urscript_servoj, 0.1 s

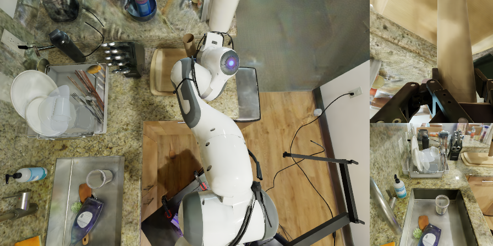R joints -43 24 9 -96 29 154 -60, 672 -443 412, 63 -12 -76, 4 99 -12, 49. Camera 312 -126 1123, 17 -13 -98, -60 -80 0
servoj([-0.7482, 0.4261, 0.1535, -1.6743, 0.5122, 2.6903, -1.0458])
rq_move(115)

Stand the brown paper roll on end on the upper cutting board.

servoj([-0.8265, 0.5581, 0.2926, -1.5713, 0.7364, 2.8023, -1.1534])
rq_move(229)
